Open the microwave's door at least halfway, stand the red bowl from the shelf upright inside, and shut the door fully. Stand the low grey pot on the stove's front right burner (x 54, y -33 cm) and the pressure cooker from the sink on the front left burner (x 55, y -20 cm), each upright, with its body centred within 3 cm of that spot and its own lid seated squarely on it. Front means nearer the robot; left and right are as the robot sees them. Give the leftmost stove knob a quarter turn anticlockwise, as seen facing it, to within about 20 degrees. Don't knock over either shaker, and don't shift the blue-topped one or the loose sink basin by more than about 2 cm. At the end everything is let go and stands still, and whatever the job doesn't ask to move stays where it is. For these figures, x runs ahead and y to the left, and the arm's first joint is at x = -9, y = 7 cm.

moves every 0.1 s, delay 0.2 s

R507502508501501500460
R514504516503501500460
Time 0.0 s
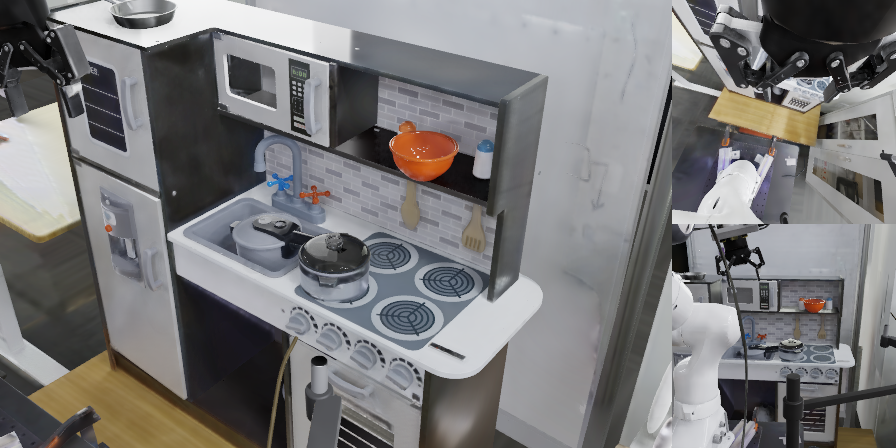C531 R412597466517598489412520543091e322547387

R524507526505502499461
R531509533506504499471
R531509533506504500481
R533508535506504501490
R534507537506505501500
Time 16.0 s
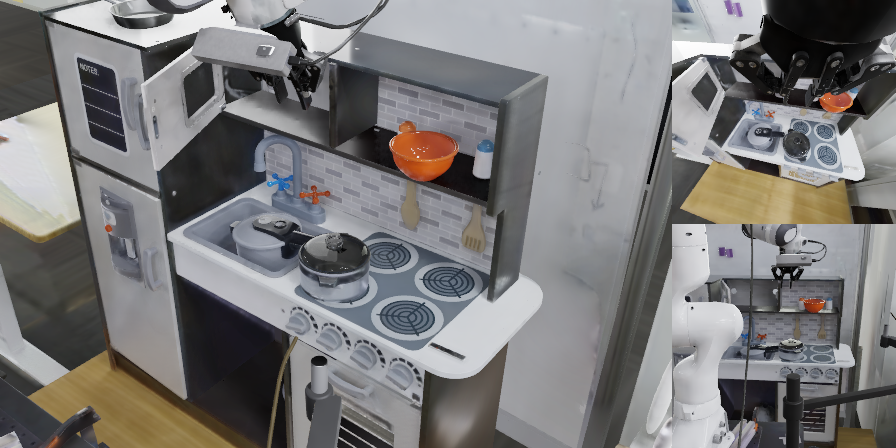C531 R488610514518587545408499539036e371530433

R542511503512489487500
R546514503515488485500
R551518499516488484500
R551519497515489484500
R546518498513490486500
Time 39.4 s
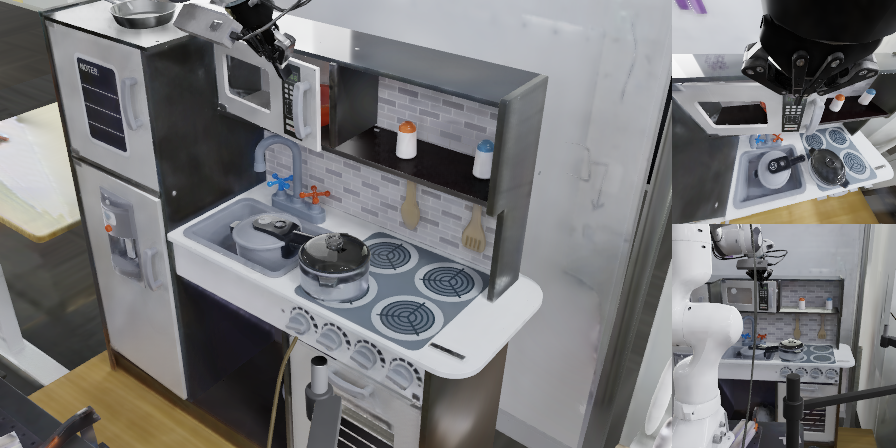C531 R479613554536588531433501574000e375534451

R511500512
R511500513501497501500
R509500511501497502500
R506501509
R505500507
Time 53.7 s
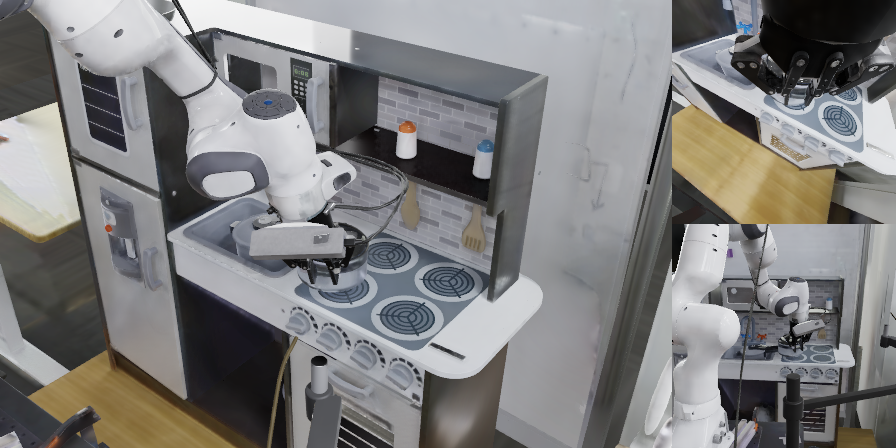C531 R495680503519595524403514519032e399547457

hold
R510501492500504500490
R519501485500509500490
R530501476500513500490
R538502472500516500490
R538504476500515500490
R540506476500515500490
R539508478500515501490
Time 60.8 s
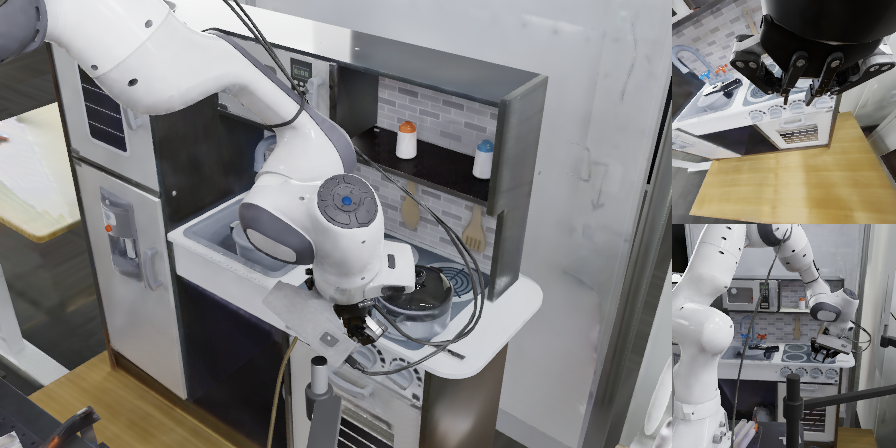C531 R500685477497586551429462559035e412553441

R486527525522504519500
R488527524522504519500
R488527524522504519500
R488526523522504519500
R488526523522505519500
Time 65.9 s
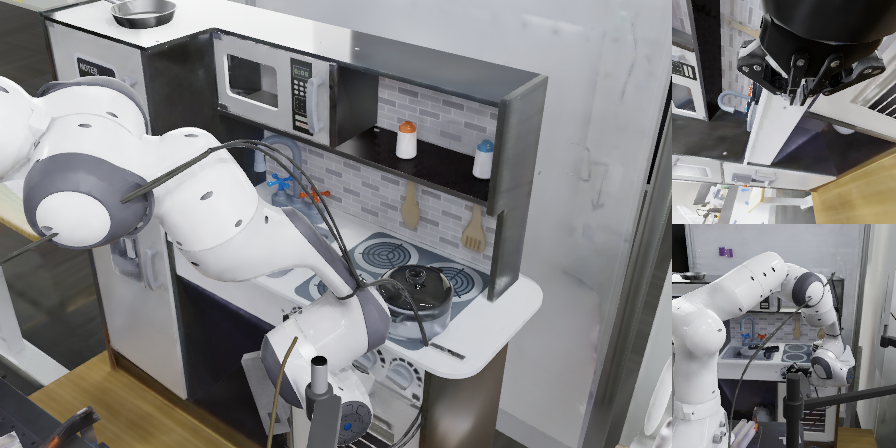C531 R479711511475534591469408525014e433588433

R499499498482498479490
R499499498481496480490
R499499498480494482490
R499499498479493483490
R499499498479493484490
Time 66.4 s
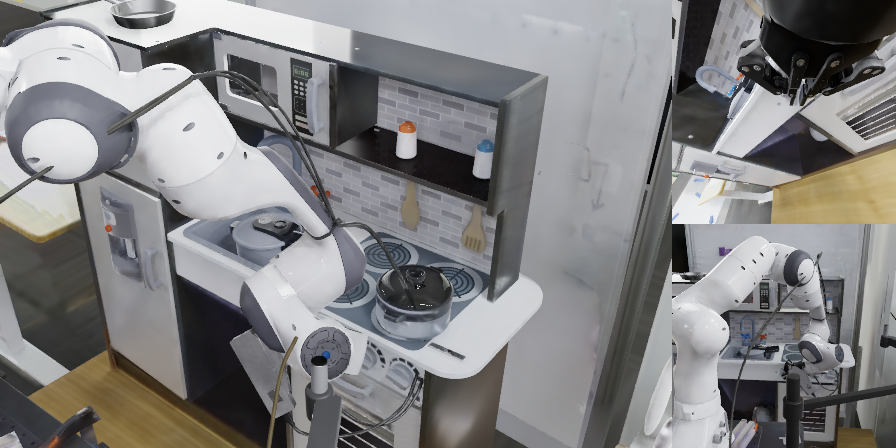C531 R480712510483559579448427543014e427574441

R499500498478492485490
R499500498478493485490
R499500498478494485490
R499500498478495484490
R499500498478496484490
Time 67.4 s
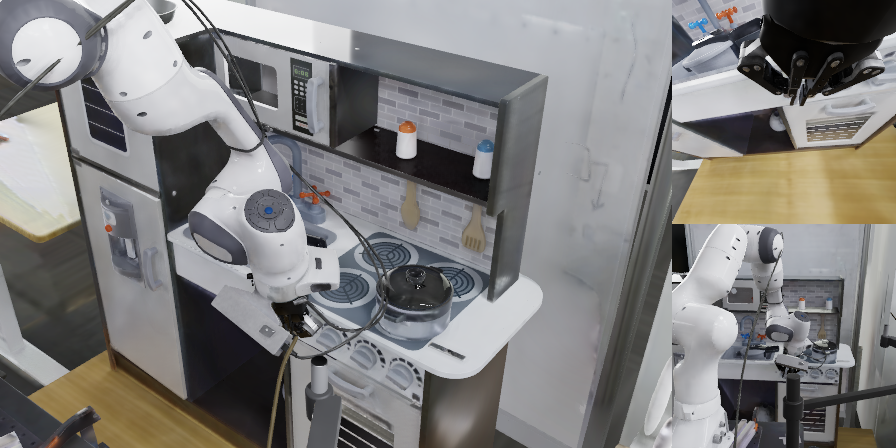C531 R480712509508593536424482562013e412563462

R500501498483499480490
R500501498483499480490
R501500498483499480490
R500500499487499486490
R500501499492499491490
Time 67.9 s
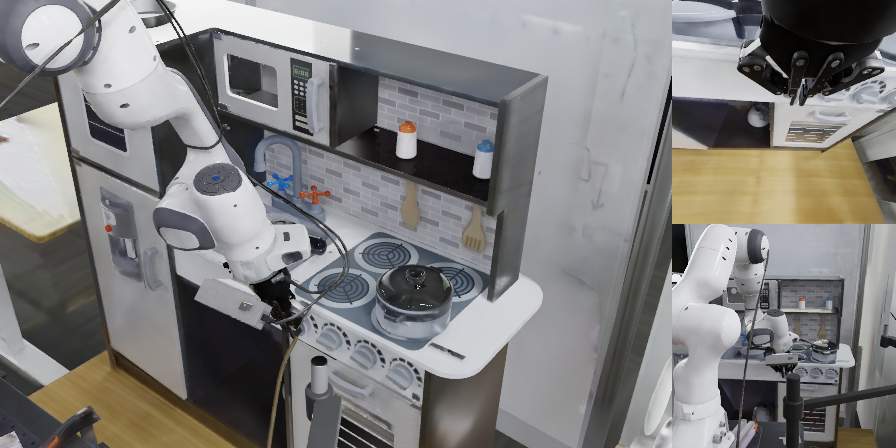C531 R481712508531594516423514562013e406565473

R500501499496500495490
R500501499498500498490
hold
hold
R499501499499500499526
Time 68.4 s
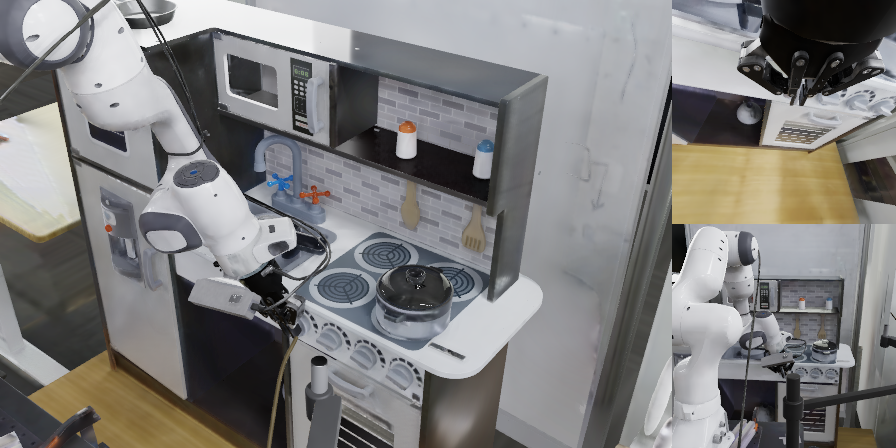C531 R481712508537592511424523561013e401567480

R499501499499500499526
R499501499499500499525
R499501502499499499516
R499501505500499500507
R500501505
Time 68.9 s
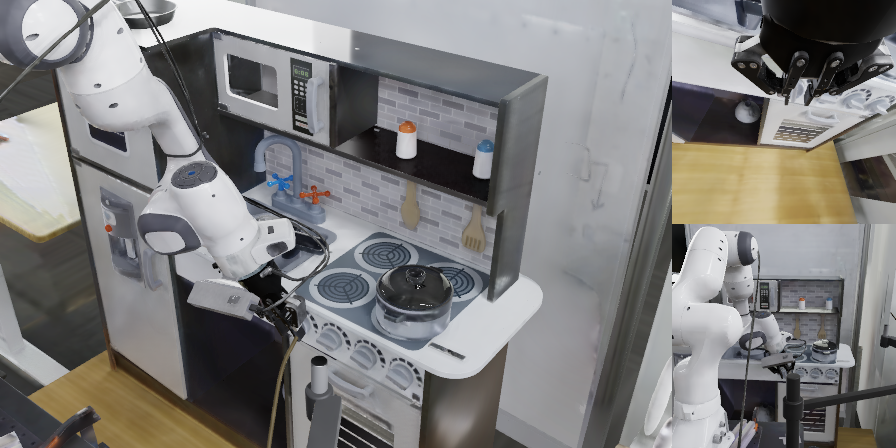C531 R481712507538592509425525561039e401567480

R501502503
R502502502
R502502501
R502502501
R502502501
R502502501
R496493498499500501500
R490485494497500503500
R481471491496503505539
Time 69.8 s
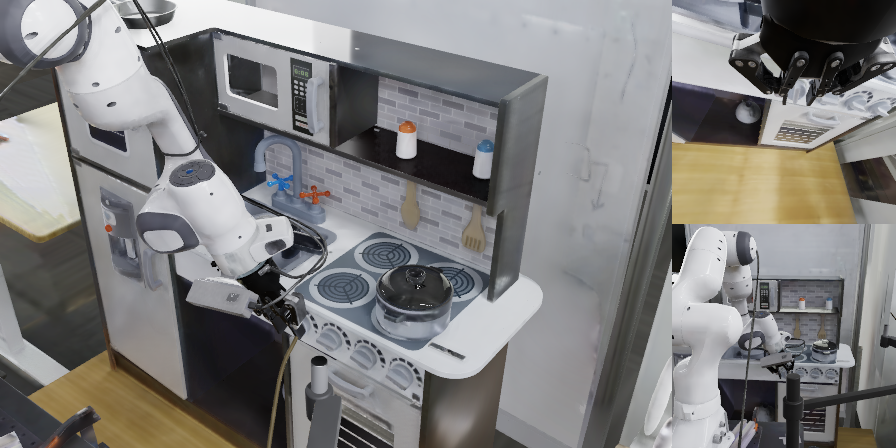C531 R481711508538592509425525561039e397566482

R470457491496507507539
R467454495499514508537
R468458497502520508528
R474467496505524509519
R480473495505525509510
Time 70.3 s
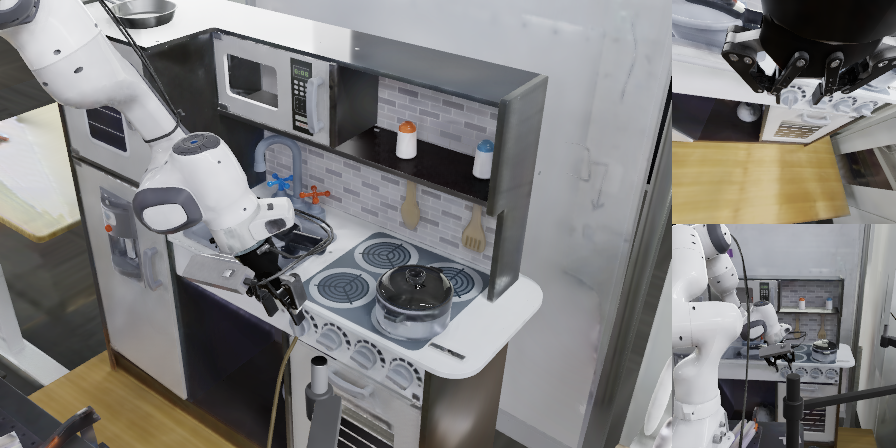C531 R477700508533594504429522567068e380562489

R484475495506526509500
R486475497506526508500
R485475499506526508500
R484475501506526508500
R485476504506526508500
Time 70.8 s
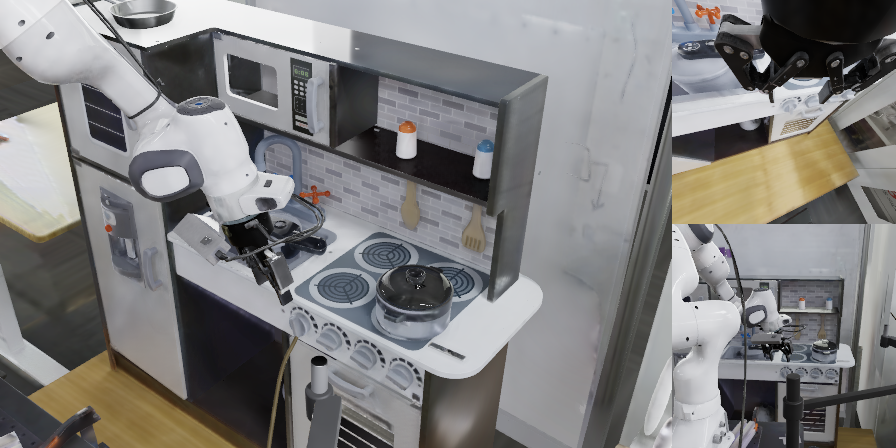C531 R474690508526597502452511587078e369558489

R486477507507526508500
R491480513507526507500
R495482518507526507500
R501486524508526506500
R505490528508526505500
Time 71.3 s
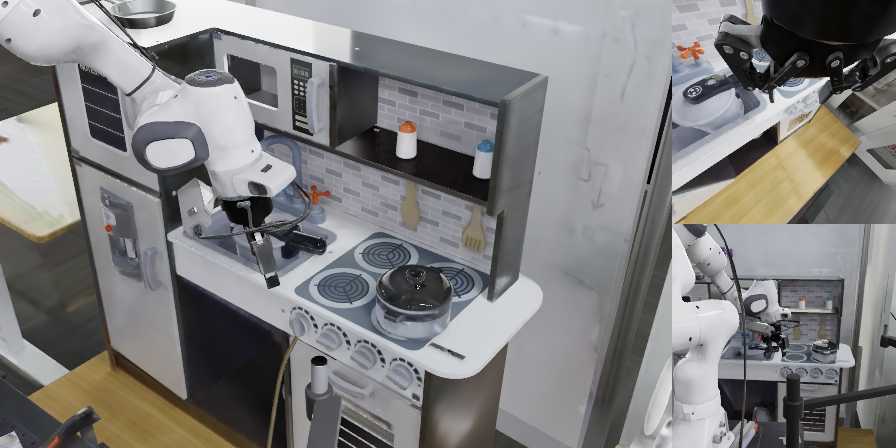C531 R472682514519598505484498599078e365555488

R510494532508526504500
R514498535508527504500
R517502537508527504500
R518505538508527504500
R517506536507526503500
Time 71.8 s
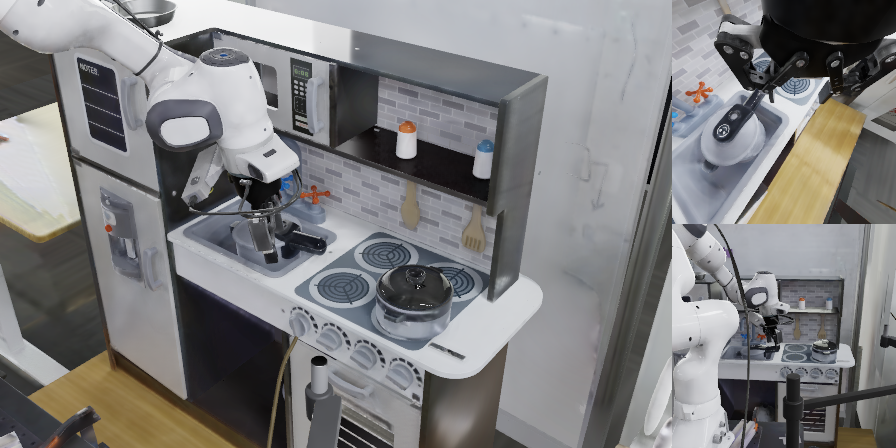C531 R476678527518598511516486598078e366558490

R516506532506523503500
R513506527505520503500
R509506518503514503500
R507506514503512503500
R506505512503511503500
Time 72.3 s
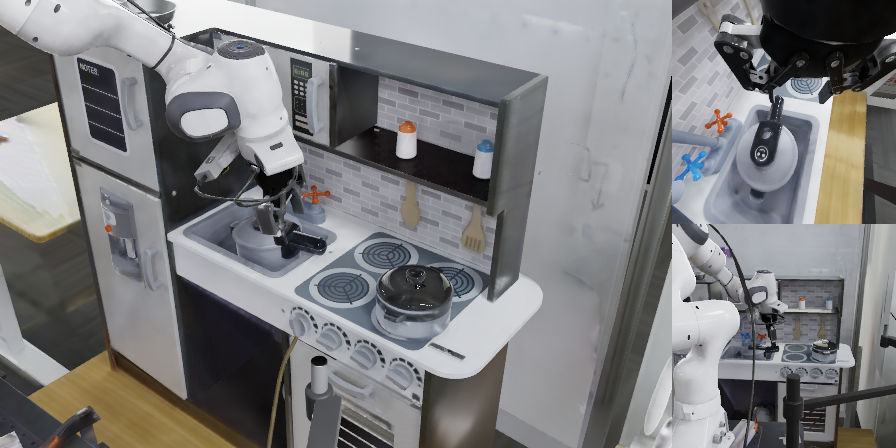C531 R481678537519597514538479590078e369563493

R505505512503510503500
R504504511503509503500
R504504510503509503500
R503504510502508503500
R503505509502508503500
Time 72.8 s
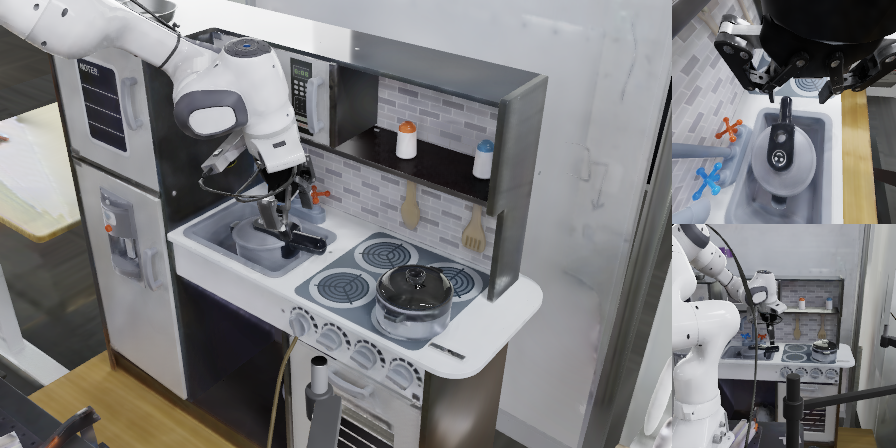C531 R483678541520597516545477586078e370565495

R502505508502507503500
R501505505501506502500
R500505503501505502500
R499505501501504502500
R499505501501503502500
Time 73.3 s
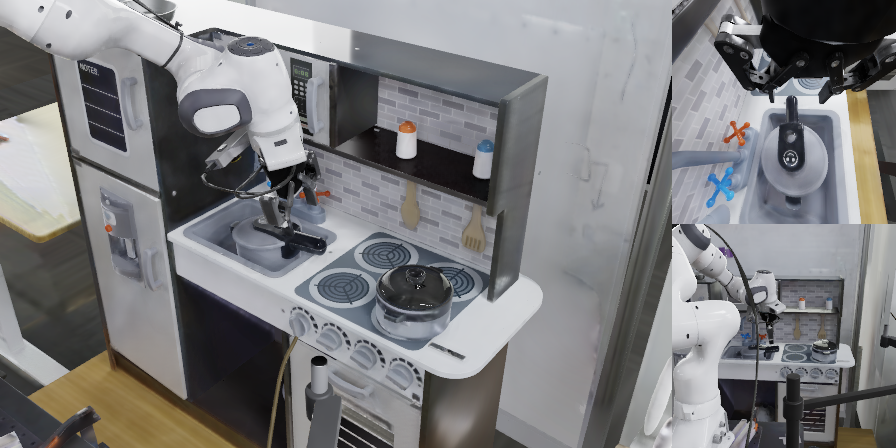C531 R484678544520596516550475583078e371567496

R499504500500503502500
R499504500500503502500
R499504500
R499503499
hold
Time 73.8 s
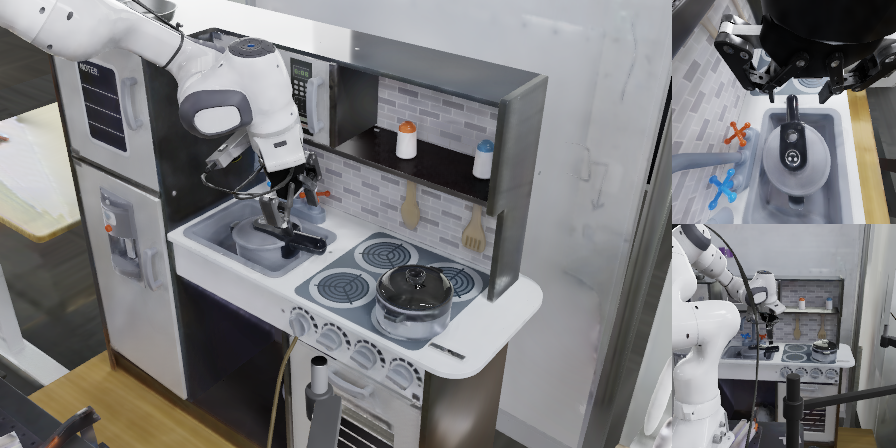C531 R484679544520597517552475582078e371567496

hold
hold
hold
hold
hold
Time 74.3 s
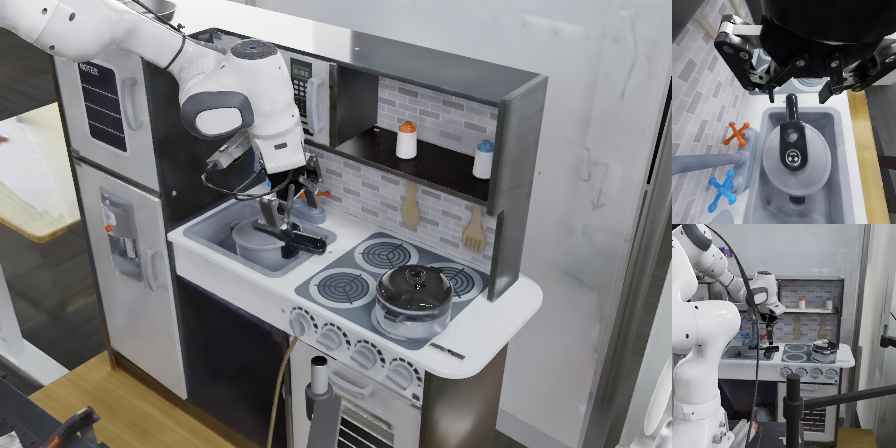C531 R484679544519597516553476581078e372567496

hold
R501508503
R503516505
R504522507
R507524506
R508519505
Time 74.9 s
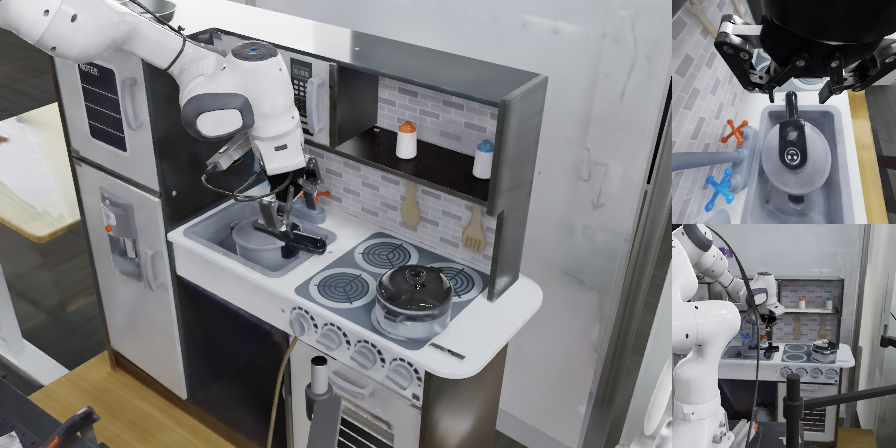C531 R483682545518597516553477582078e373569496

R509516505
R508513506
R508512506502501498500
R507508506502501498500
R507508505502501497500
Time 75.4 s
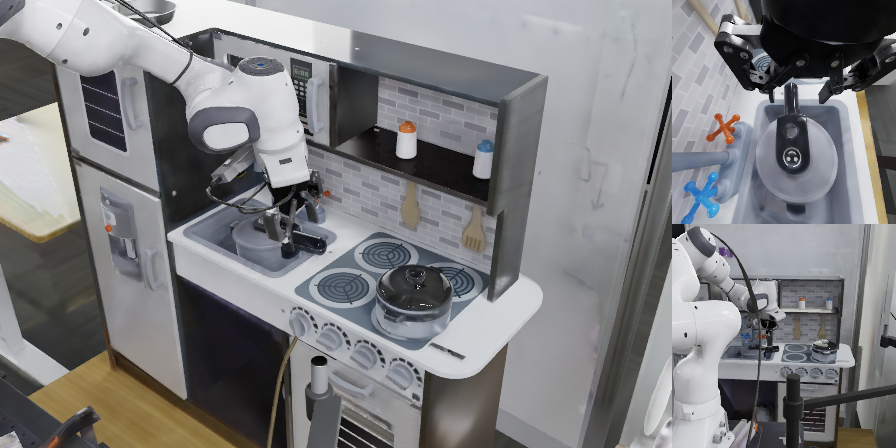C531 R484689546517598515552479582078e375573498

R507508505502501497500
R507510505503501497500
R507511505502501498500
R507509504502501498500
R506505503502500497500
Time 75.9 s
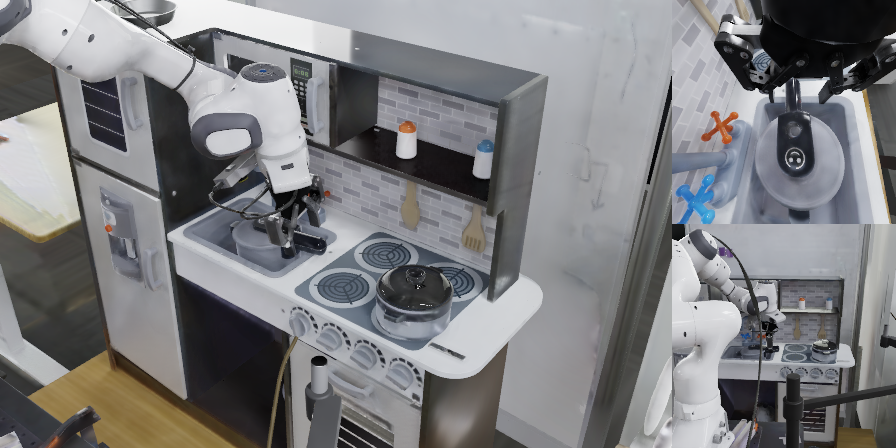C531 R485692546517597515553479582078e377575498

R505503503502500497500
R504501503502500497500
R504501503502500498500
R504501503502500498500
R504501502
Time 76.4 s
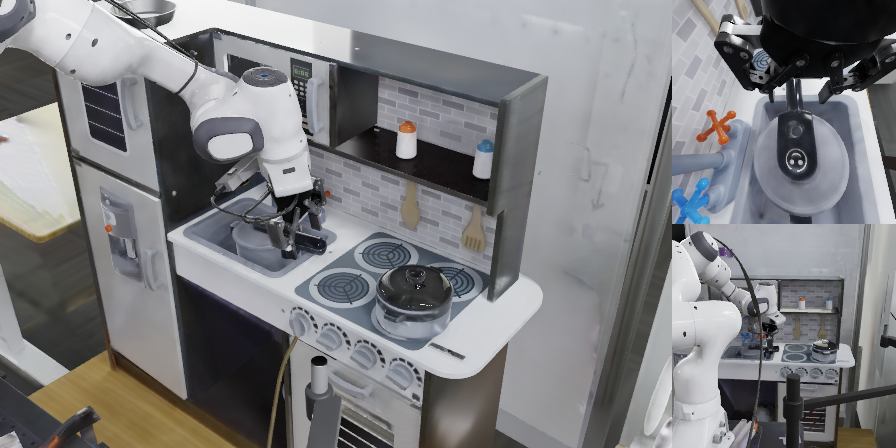C531 R485692547517597515553478582078e377576499

R503501501
hold
hold
hold
hold
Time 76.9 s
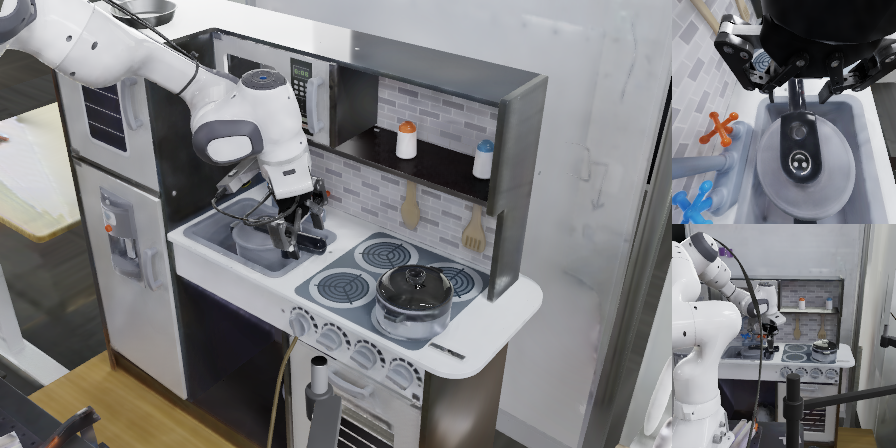C531 R486693547519597516552476582078e377576499

hold
R500500500500500500460
R499500499500500500460
R499500500500500500460
R499500500500500500460
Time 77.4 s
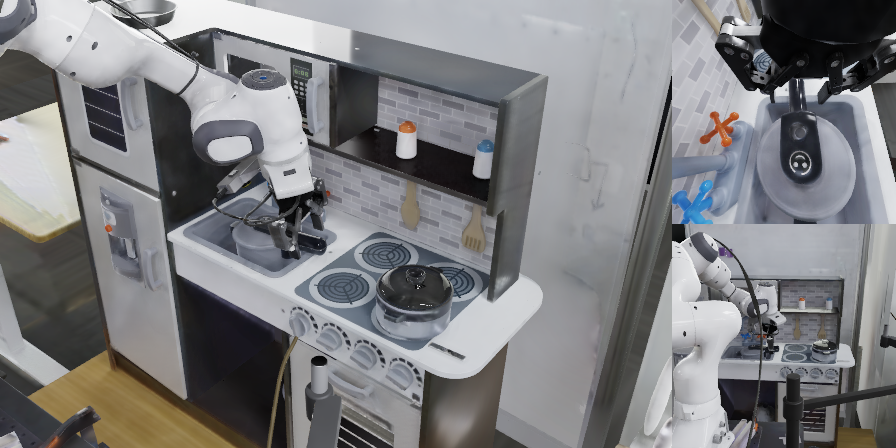C531 R487693547519597516552476582061e377576499

R499500500500501500460
R499500499500501500460
R499500499500501500463
R499500499500501500471
R499500499500501500471
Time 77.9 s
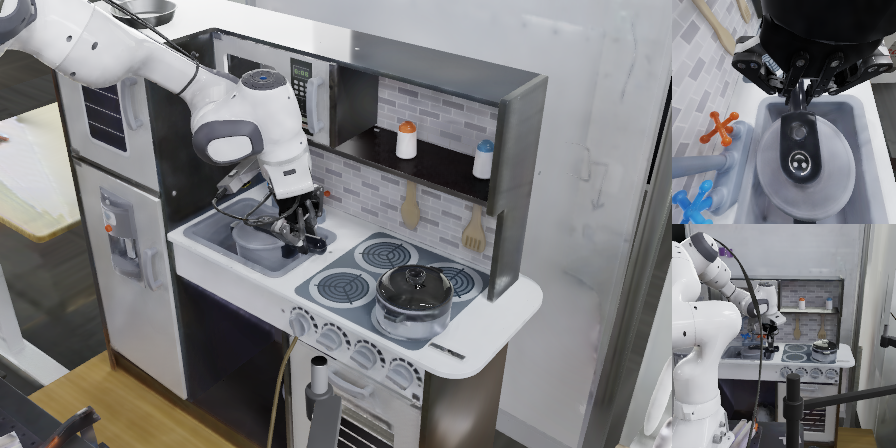C531 R486693547519597516552476582029e377576499

R499500499500501500471
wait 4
R497491496500505500490
R494483492500510500490
R490476486500516500490
R487470482500521500490
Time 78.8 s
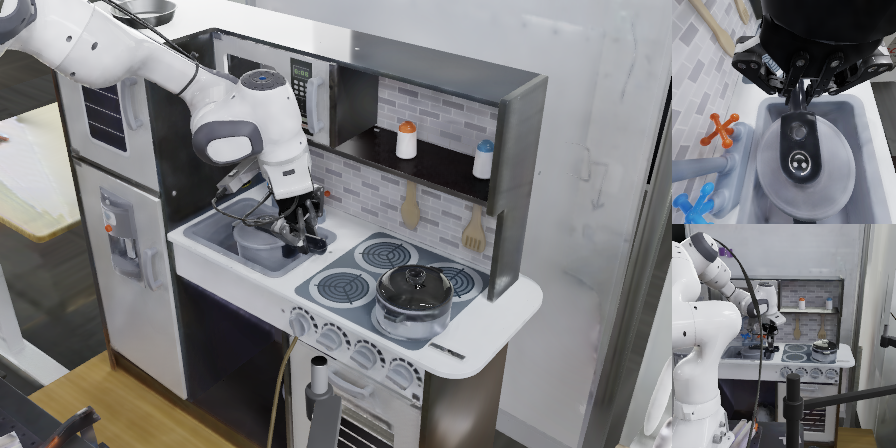C531 R487693547520597516556476579029e376576499

R483466480500523501490
R481465478500524501490
R479465477499525501490
R478465476499525502490
R479464473500524502490
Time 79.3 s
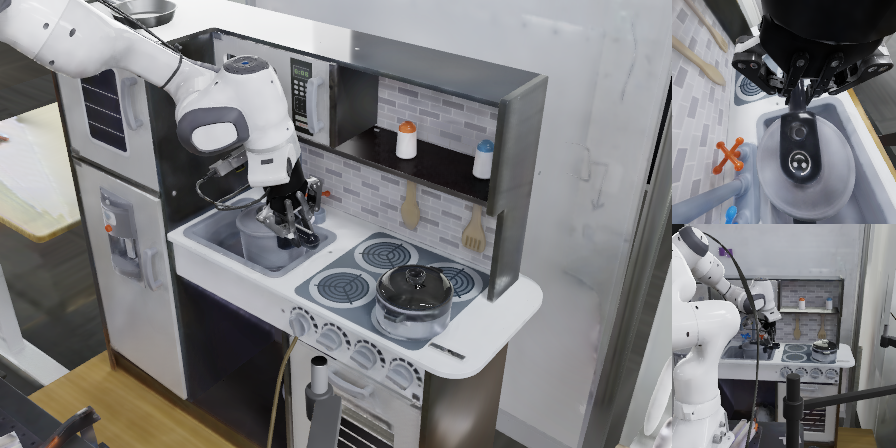C531 R484684541525596510576474559029e368571499

R479464470500522503490
R481464466500520503490
R482465464500519503490
R485473474501513503490
R487482485501507504490
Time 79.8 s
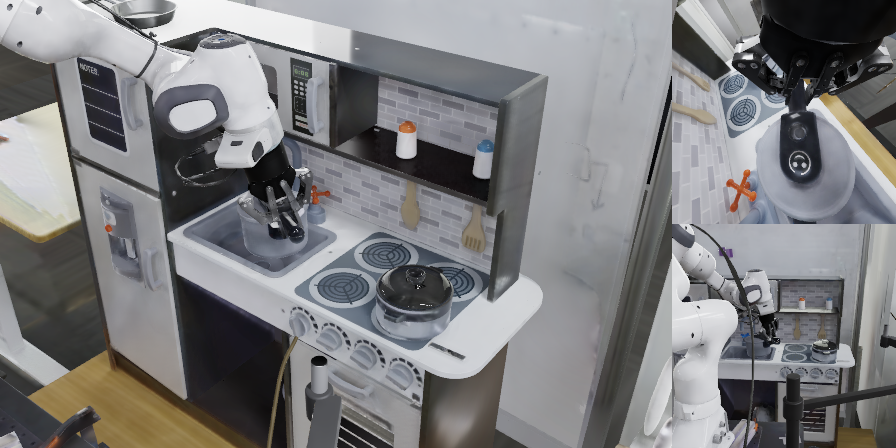C531 R479674530528596501590473535029e359566497

R490488494501503504490
R493490498500501503490
R494489500
R495489501
R495489502
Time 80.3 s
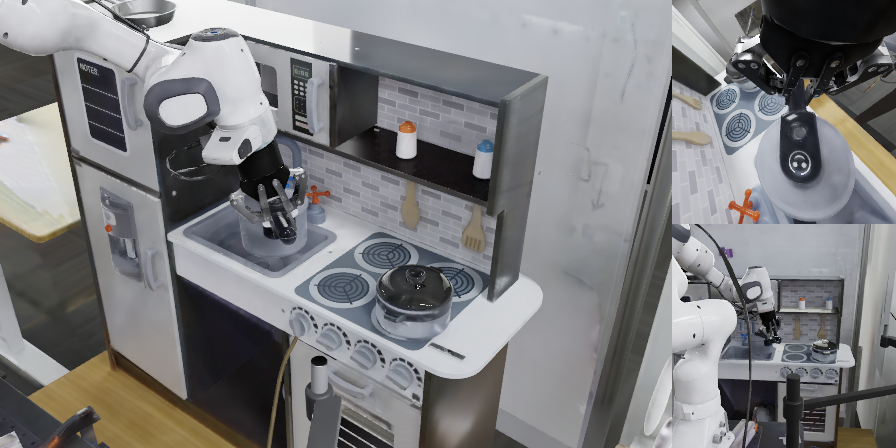C531 R477672526527596500592474529029e356563495

R497492502
R498495501
hold
hold
R500502499
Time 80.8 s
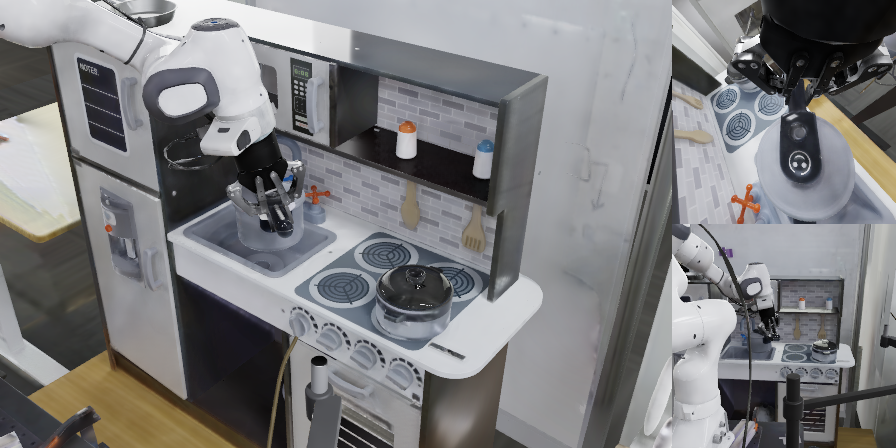C531 R476669527525597501593476529029e356561493

R501502499
R501502500
R501501500
R502501501
R502501500
R502501500
R502501500
R502501500
R502501500
R502501500
R502501500
R502501501
hold
R502500501
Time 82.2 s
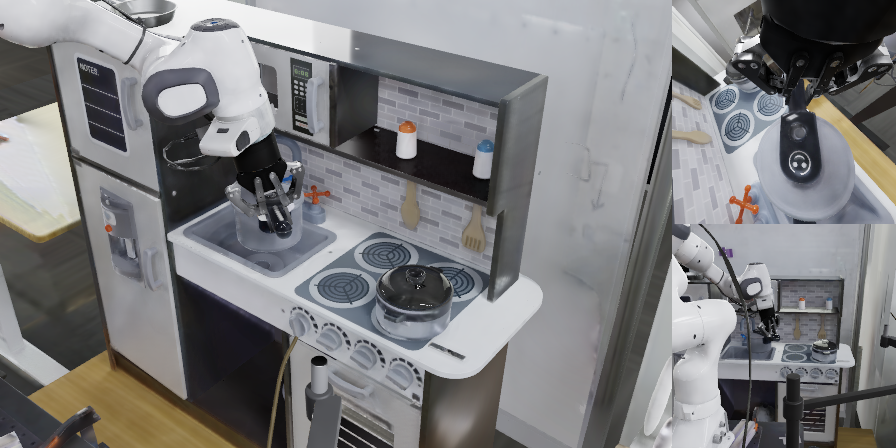C531 R476669526525597500593476529029e356561493

R502500502
R501499502
R501499502
hold
hold
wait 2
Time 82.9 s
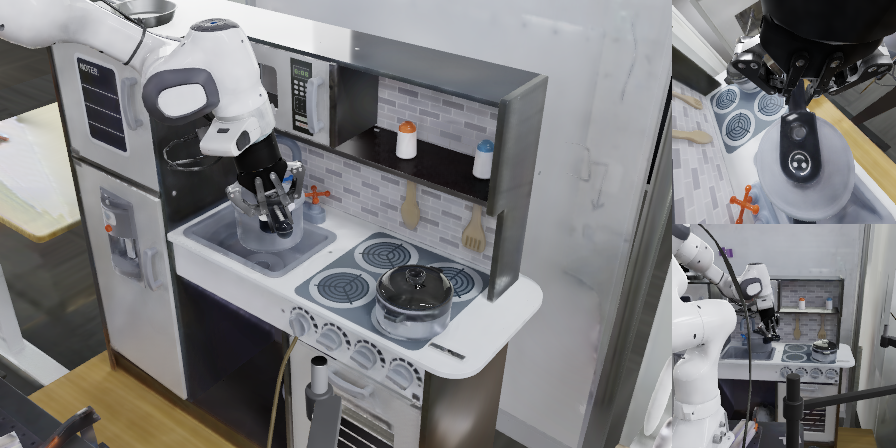C531 R476669526526597500593476529029e357561494

R506501491501505500490
R512501482502509500490
R520501470503515500490
R525502462504519501490
R521502466504517501490
R521502465505518501490
R520502465505519501490
